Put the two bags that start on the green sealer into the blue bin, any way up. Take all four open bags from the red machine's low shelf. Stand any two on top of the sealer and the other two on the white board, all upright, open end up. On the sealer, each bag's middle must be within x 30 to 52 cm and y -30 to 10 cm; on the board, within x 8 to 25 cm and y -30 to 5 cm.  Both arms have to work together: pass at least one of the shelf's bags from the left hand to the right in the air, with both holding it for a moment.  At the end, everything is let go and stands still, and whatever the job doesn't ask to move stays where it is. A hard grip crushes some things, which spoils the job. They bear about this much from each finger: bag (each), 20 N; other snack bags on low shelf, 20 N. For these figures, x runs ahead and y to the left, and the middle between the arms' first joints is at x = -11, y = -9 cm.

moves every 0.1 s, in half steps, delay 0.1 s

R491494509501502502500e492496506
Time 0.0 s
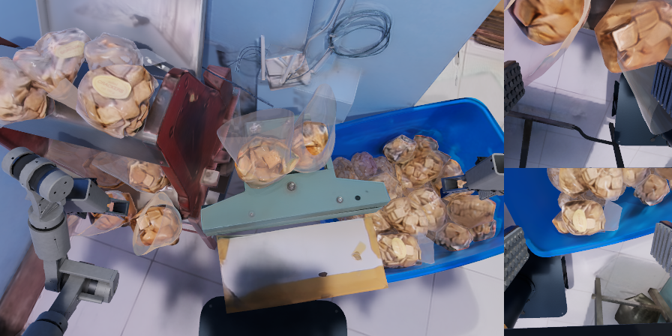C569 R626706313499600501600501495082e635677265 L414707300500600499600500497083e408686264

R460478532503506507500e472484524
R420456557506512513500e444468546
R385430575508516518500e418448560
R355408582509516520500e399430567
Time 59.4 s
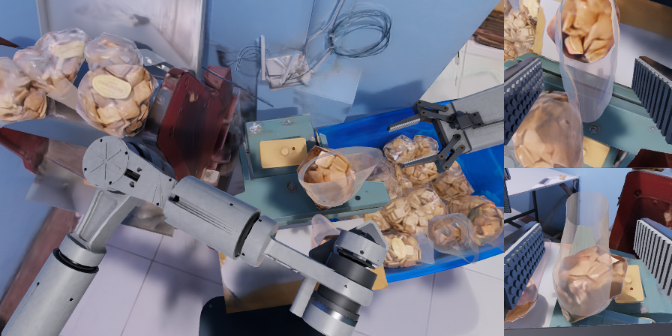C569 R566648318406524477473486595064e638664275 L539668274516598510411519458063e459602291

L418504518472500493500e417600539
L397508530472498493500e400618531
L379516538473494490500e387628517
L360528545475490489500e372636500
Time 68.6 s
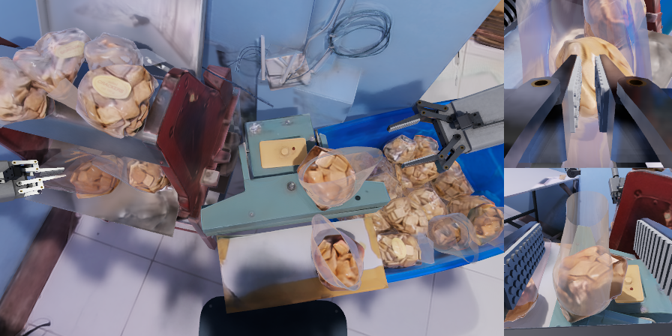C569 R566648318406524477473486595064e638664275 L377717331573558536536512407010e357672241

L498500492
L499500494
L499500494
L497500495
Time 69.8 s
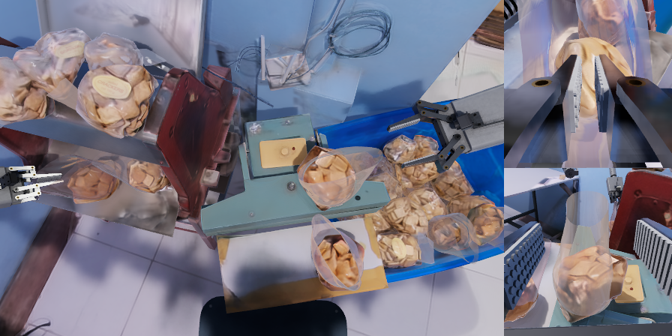C569 R566648318406524477473486595064e638664275 L376716327573558536536512407009e356673237

L498500496
L498498496
hold
hold
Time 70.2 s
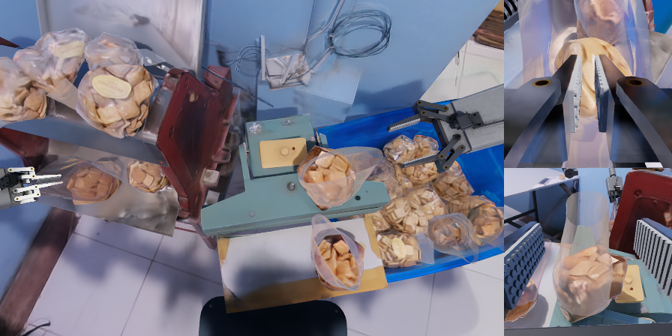C569 R566648318406524477473486595064e638664275 L376716326573558536536512407009e356673236

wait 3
L494492496498498501500e494496492
L476468487498494505500e477484473
L462440471496492511500e455468450
L466422454491492513500e441450435
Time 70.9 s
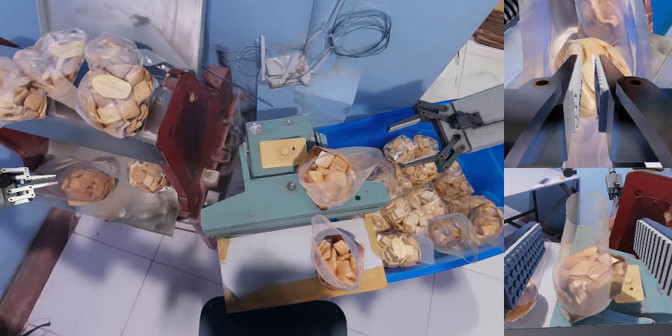C569 R566648318406524477473486595064e638664275 L374711324571560537539511408009e352671232

L488416437486494513500e435434426
L518422419482500513500e439424425
L540442405475504514500e447420432
L552460403474506510500e457422445
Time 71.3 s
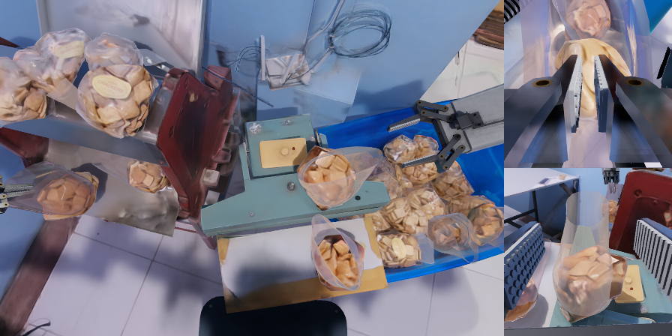C569 R566648318406524477473486595064e638664275 L376691307564571529541501409009e339656217

L551476415477506506500e470436459
L530492446485504505500e485462476
L510500480e493486490
L500500496
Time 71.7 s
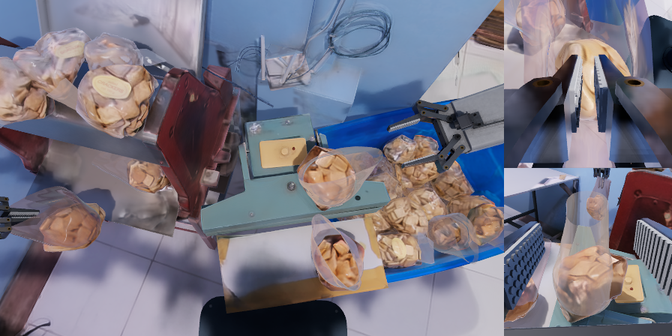C569 R566648318406524477473486595064e638664275 L383689295562576519538492408009e334646210

hold
hold
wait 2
L541482507503502492500e506514508
L638434513510510473500e520542533
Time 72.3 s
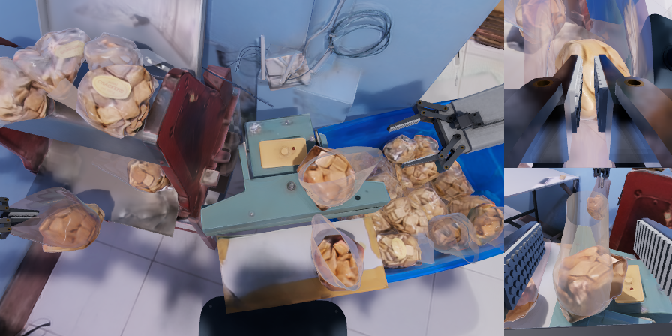C569 R566648318406524477473486595064e638664275 L385688295563576519538492408008e335647212

L729376500516524453500e535568561
L755344461515534447500e549576581
L718352428510534456500e550566580
L633400434507524472500e537540556
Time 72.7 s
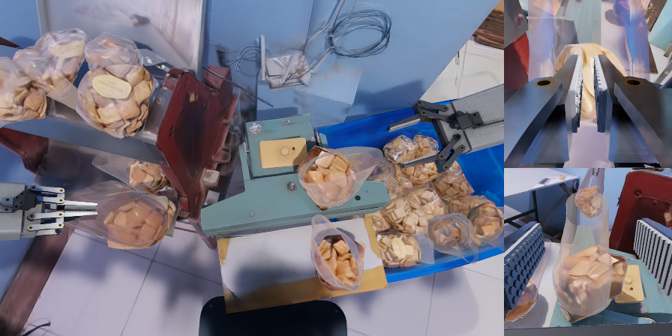C569 R566648318406524477473486595064e638664275 L436657288589546508514490401008e342659223

L548462471504510489500e515514524
L507494497
hold
hold
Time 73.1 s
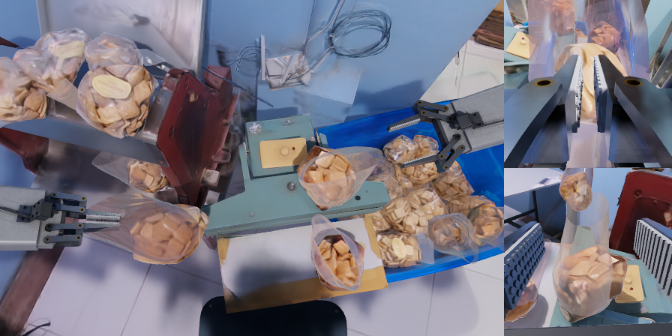C569 R566648318406524477473486595064e638664275 L442653285591542505510491401008e345663229

hold
L507502506498500501500e503500512
L526506519495500504500e512500536
L554510535494498507500e523502564
L576510546493496510500e535498590
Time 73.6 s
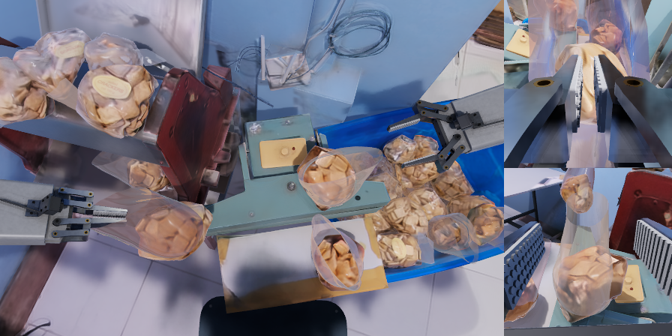C569 R566648318406524477473486595064e638664275 L448654289589544505511488401008e348662237

L593504554494496511500e546490609
L604496558497494512500e555478618
L610486557502492514500e563466621
L609480551506492513500e564454614
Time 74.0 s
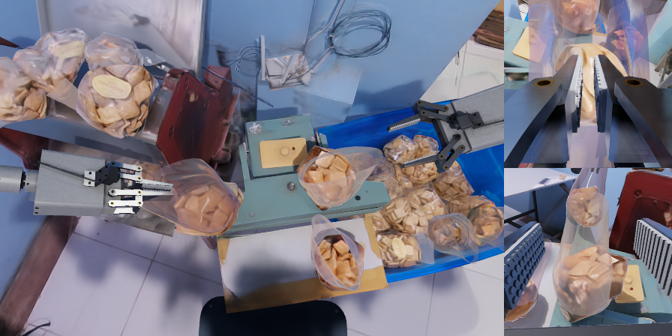C569 R566648318406524477473486595064e638664275 L469654302584554509520486403008e358658259

L603470542509494509500e562448601
L586470533509494509500e556448582
L566472524510494507500e544454561
L539482513506498504500e525472535
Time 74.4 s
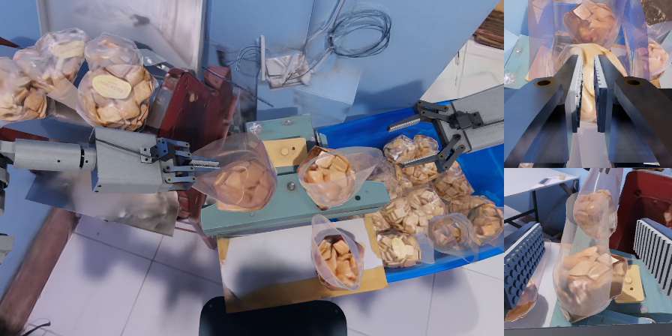C569 R566648318406524477473486595064e638664275 L488649310580558517526493404008e369650276

L512494503e510490511
hold
hold
hold
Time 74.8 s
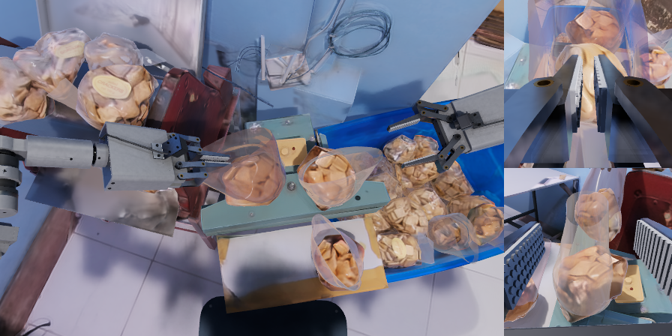C569 R566648318406524477473486595064e638664275 L489648311579558517526494404008e371649278

hold
L502526504e497520488
L502576508e492552464
L500588504e490556459
L498546496e494528477
L499510498
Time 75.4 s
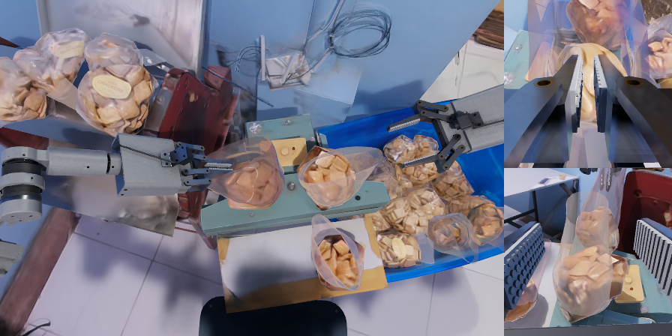C569 R566648318406524477473486595064e638664275 L489660312580558518526494404008e370655274

hold
hold
hold
L499500498500500500540
L499498498500500500540
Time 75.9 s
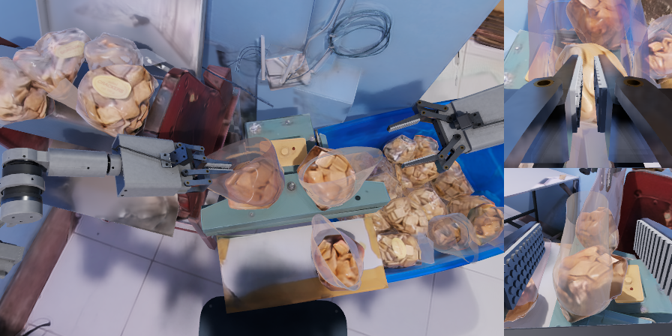C569 R566648318406524477473486595064e638664275 L490660312580558518526494404012e370655273

L496488500500500500540
L491478500500500500528
L488472499500500500516
L488472499502498499508
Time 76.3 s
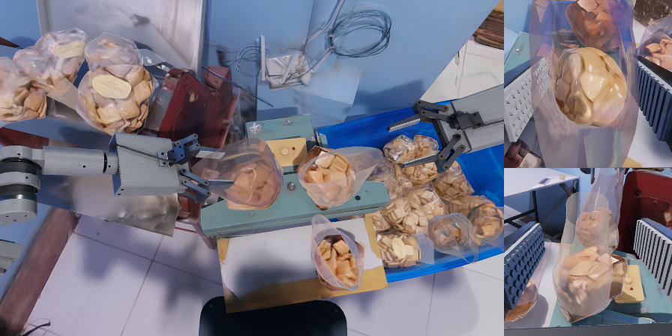C569 R566648318406524477473486595064e638664275 L489657311580558517526494404059e370654274

L490474498
L490474498
L491474500
L491474500
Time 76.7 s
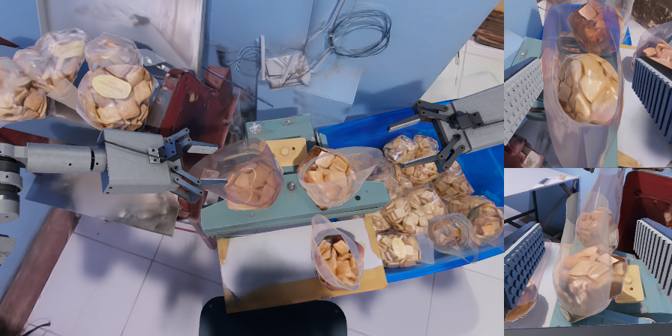C569 R566648318406524477473486595064e638664275 L487652311580557518526494404063e369651275

L488474499
L488474499
L490474498
L490472498
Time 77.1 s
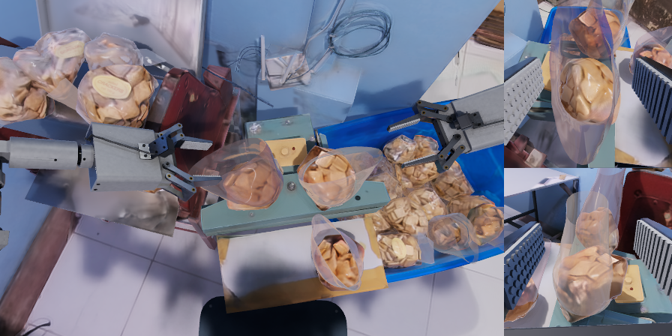C569 R566648318406524477473486595064e638664275 L484646310580557518526494404063e368647276

L489472501
L491474500
L496486500
L498496501
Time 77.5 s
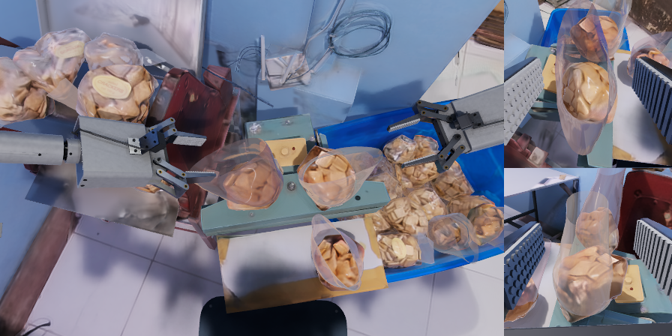C569 R566648318406524477473486595064e638664275 L483641310580557518526495404063e367644277

hold
hold
L498502496497502499500e501506497
L499506487496506495500e503524492
L498508477495510489500e504546480
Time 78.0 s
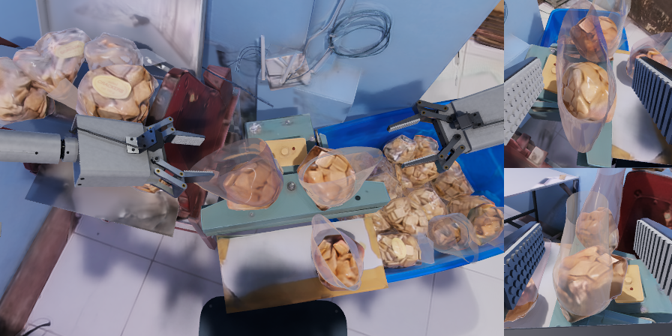C569 R566648318406524477473486595064e638664275 L482641310580557517525493403063e367645277

L495512465494514483500e507568468
L488514459493516479500e511586453
L478512457492514473500e513598437
L466510461493512466500e514608416
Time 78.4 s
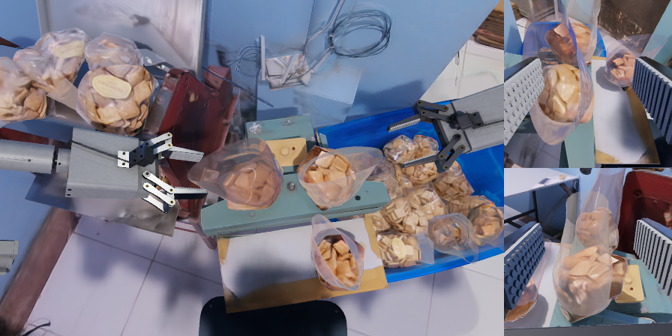C569 R566648318406524477473486595064e638664275 L479643300590543504511487401063e369663266

L451512465494506463500e516608398
L435514469495500460500e519604379
L421518473499492459500e523596364
L409522476499484461500e529582352
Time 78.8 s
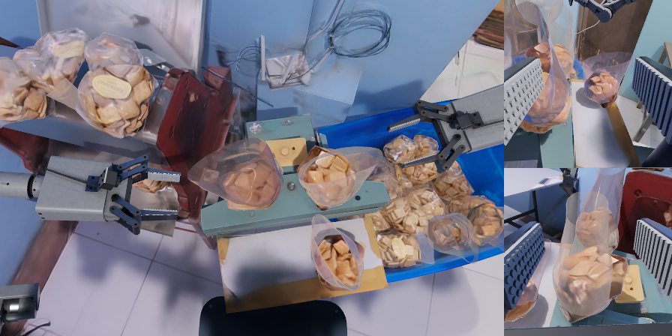C569 R566648318406524477473486595064e638664275 L466646293599515502505484401063e373683242

L401526476501478464500e530564351
L398528475503474468500e533546352
L401530471503472474500e534532363
L408530472502472481500e534518378
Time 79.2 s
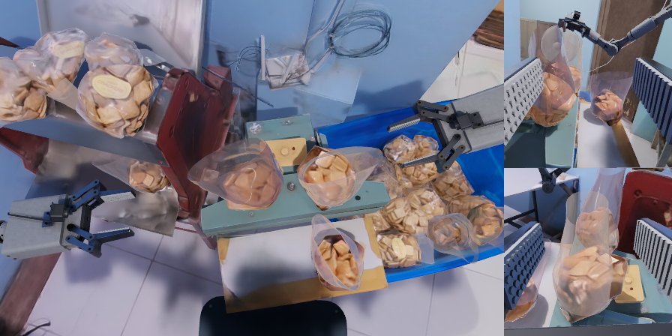C569 R566648318406524477473486595064e638664275 L448650288598493517516485402063e379694216

L421528473502474486500e531508400
L443520476502478490500e524502423
L467512486500488496500e515500456
L487506495e505500487
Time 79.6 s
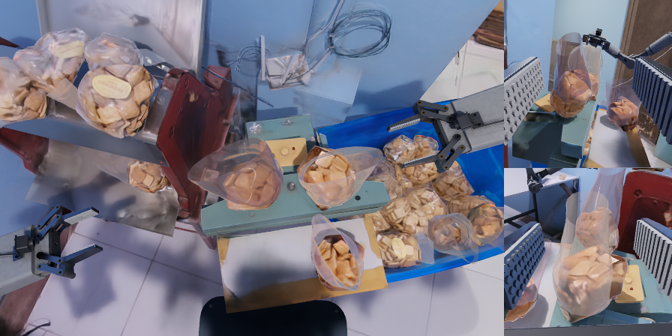C569 R566648318406524477473486595064e638664275 L432655282593484533531485406063e385697196

hold
hold
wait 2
L498504505e501500502
L490518520500498504500e496500515
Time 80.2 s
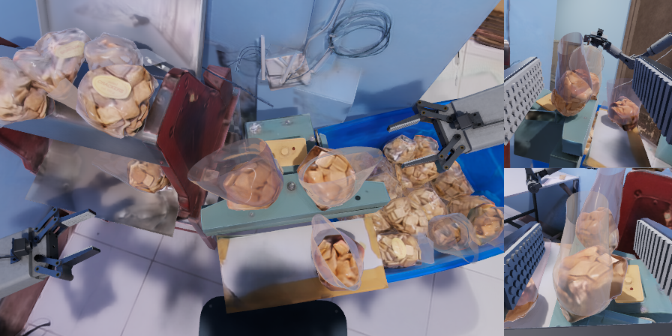C569 R566648318406524477473486595064e638664275 L432656282593484534531485406063e385697196

L478536543500494509500e491500528
L465548562499492512500e485500544
L458562575498494514500e481498559
L450570587497494517500e477494570
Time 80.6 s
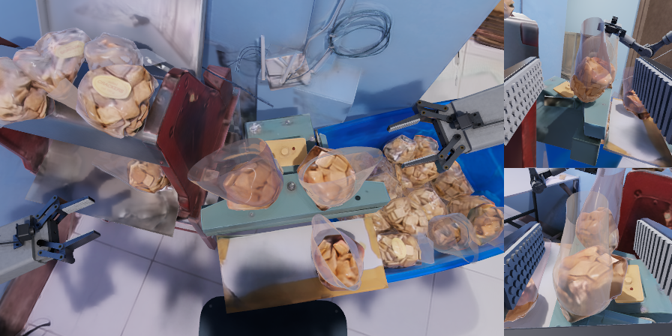C569 R566648318406524477473486595064e638664275 L425667295592492538537487408063e382696205

L444576594496492520500e476490577
L440576594496494520500e477484583
L439576592496496520500e476478591
L442572589494498520500e477472592
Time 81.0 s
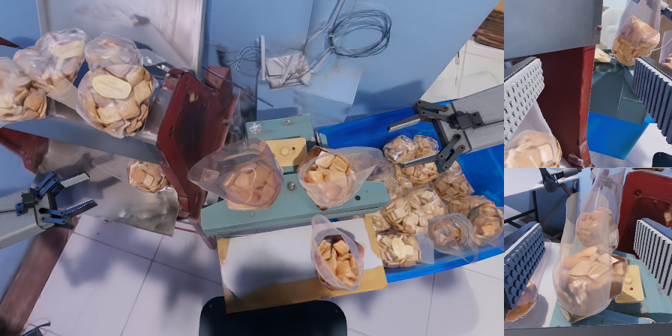C569 R566648318406524477473486595064e638664275 L412685315590508542543490410063e377693222

L447566580493500519500e477466592
L451558569492502517500e479462589
L458550557492506515500e480456586
L466538546492508512500e482454581
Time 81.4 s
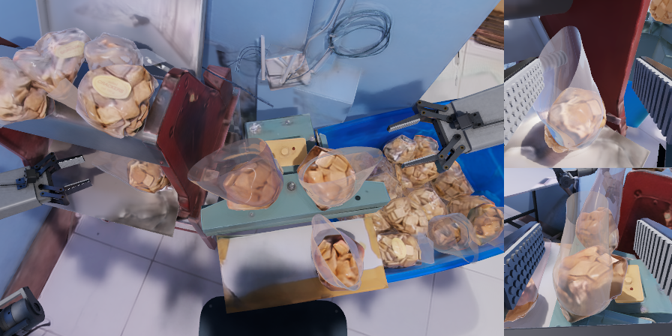C569 R566648318406524477473486595064e638664275 L401700329589524539542490410063e373686240

L474530534492508510500e484454571
L480520524493510508500e487454561
L487514515494512507500e488454554
L491506509495510504500e490462544
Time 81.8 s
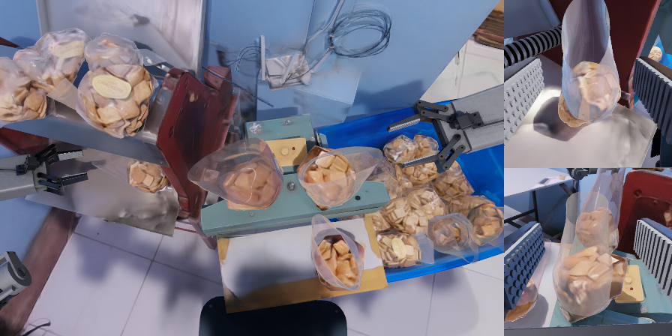C569 R566648318406524477473486595064e638664275 L396706334589532531537487408063e370677253

L495502504496508502500e494468534
L499498503498506501500e496476524
Le497486512
Le498494505
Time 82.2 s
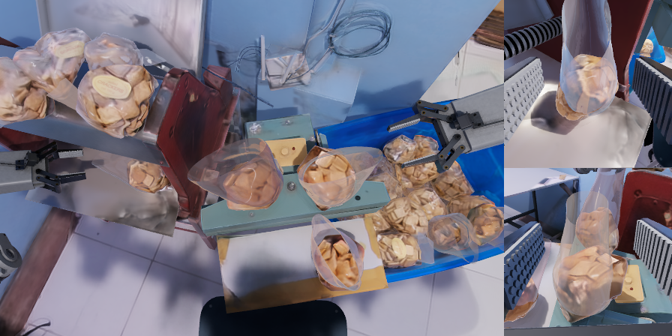C569 R566648318406524477473486595064e638664275 L396707335590534526532486406063e369671260

hold
hold
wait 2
L510506502500500500485
L520512506500500500485
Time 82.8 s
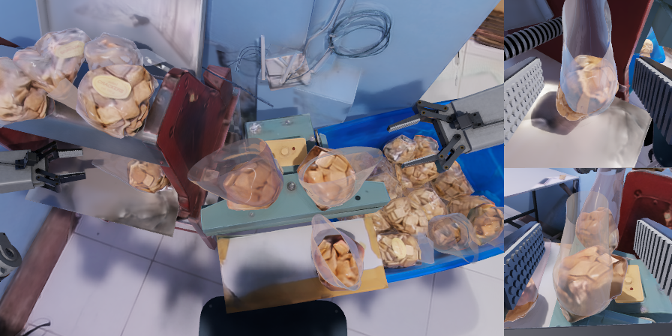C569 R566648318406524477473486595064e638664275 L396707335590534526532486406062e369671260

L524514509499500498488
L523512507
L525512506501498497500
L525512506
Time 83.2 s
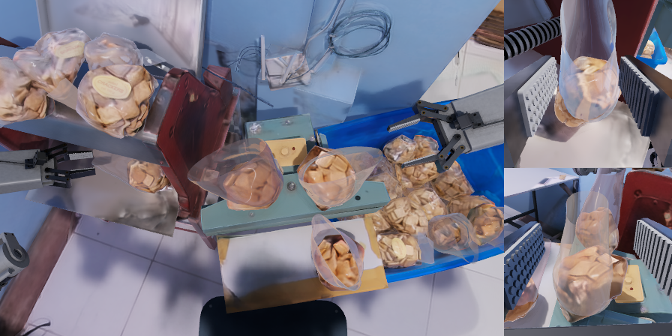C569 R566648318406524477473486595064e638664275 L401710337591533527532486406045e372674260

L525514506
L519510507500498500500
L518510505
L522512505501498497500
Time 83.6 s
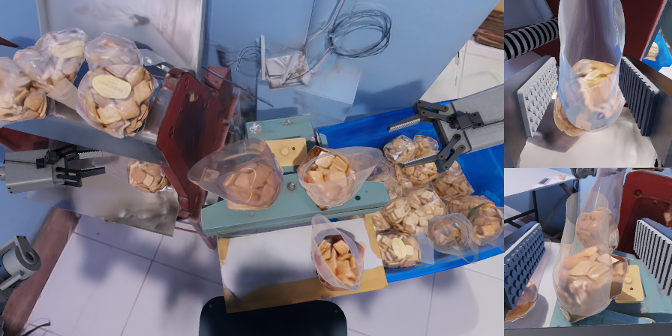C569 R566648318406524477473486595064e638664275 L405712338590532528534486407045e376677259

L525512506
L525514506
L526512508501498497500
L524512509e508512490
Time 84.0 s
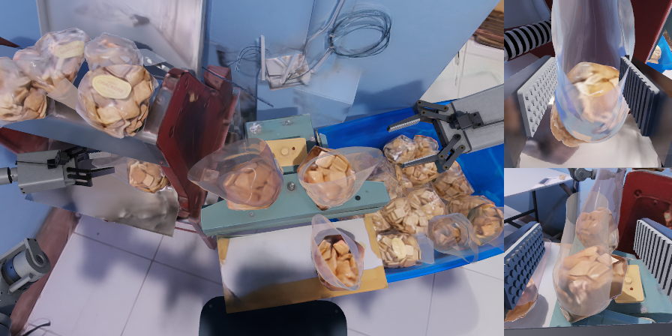C569 R566648318406524477473486595064e638664275 L410715339591531529534486407045e379679259

L523514507e509510491
L519512502500498500500
L510498502
L502490499
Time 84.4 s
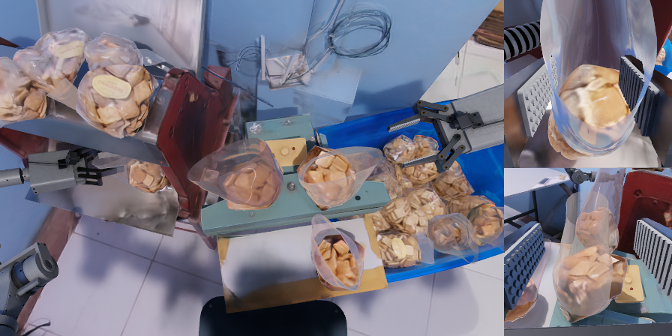C569 R566648318406524477473486595064e638664275 L414717341590530530536486408045e381682258

L500486500500500500463
L500488500500500500463
L500488500500500500473
L500486500500500500493
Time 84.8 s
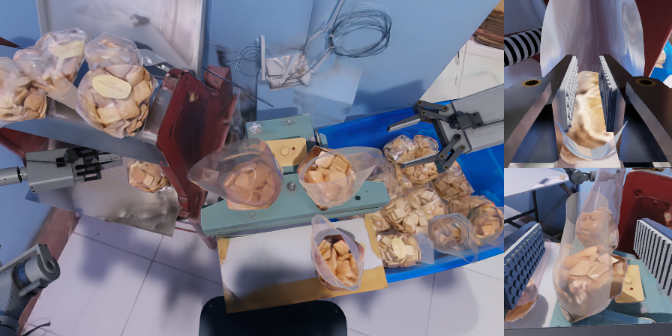C569 R566648318406524477473486595064e638664275 L414714341590530531536486408012e382682257

L500488500
L500488500
L493488490
L488488484
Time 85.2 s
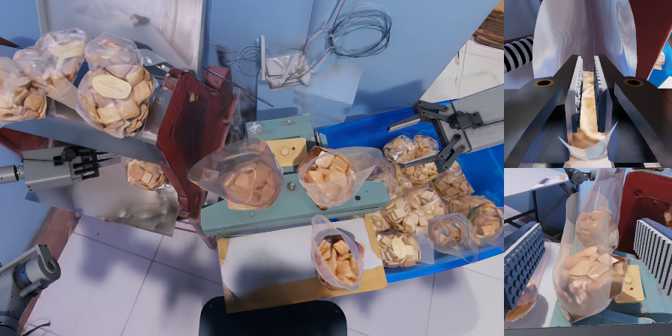C569 R566648318406524477473486595064e638664275 L414711340590530531536487408008e382683256

L483490483
L486490484
L487492486
L488494488
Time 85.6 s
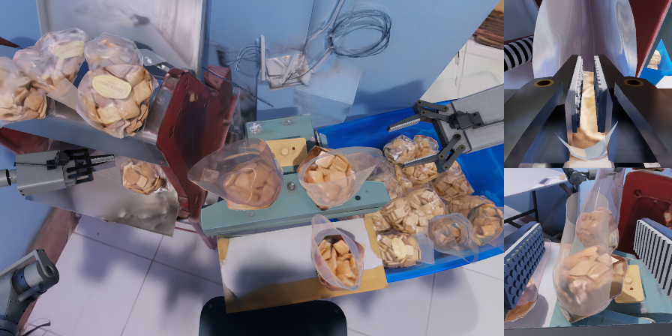C569 R566648318406524477473486595064e638664275 L411709337590530530535486408008e381684254

L491494491
L492494493
L492494493
L492496493
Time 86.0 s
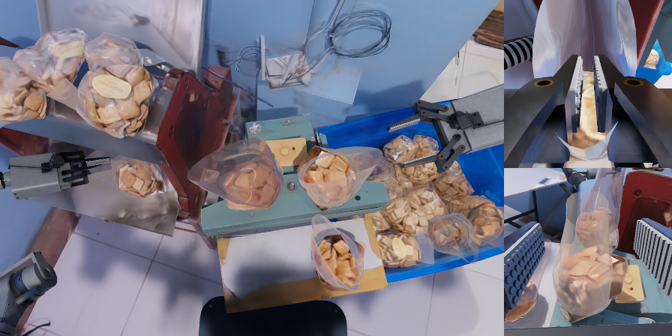C569 R566648318406524477473486595064e638664275 L410708335590530530536486408008e380684253

L494496492
L494496492
L493496494
L496496495
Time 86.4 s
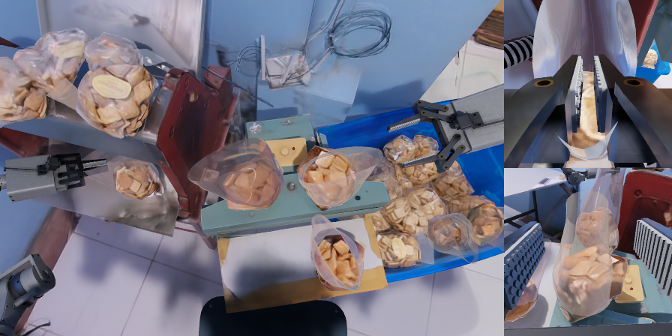C569 R566648318406524477473486595064e638664275 L408707333590530530536486408008e379684252

L496496495
L496498495
L496498495
L497496497
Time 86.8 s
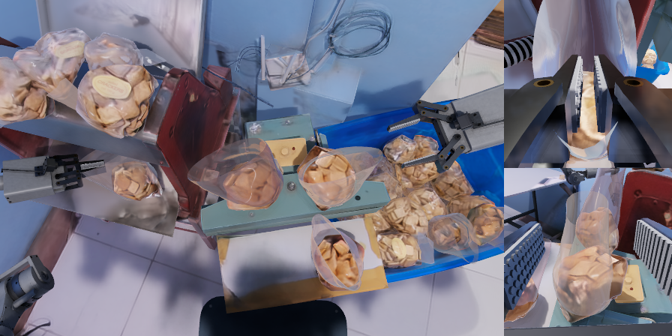C569 R566648318406524477473486595064e638664275 L408706332590530530536486408008e379684251

L497496497
L497498497e488498492
L497498497e488498492
L496500495
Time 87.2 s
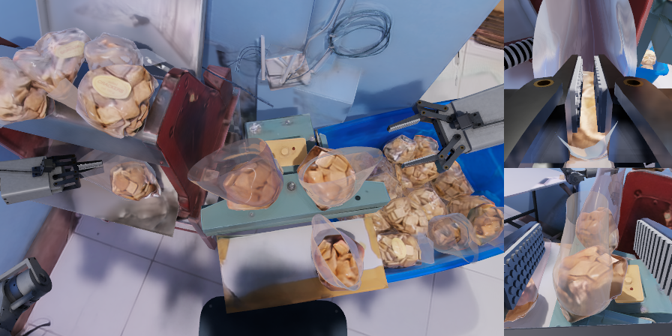C569 R566648318406524477473486595064e638664275 L407705331590530531536486408008e377684250

L498498496
L497498497
L497498497
L498498496
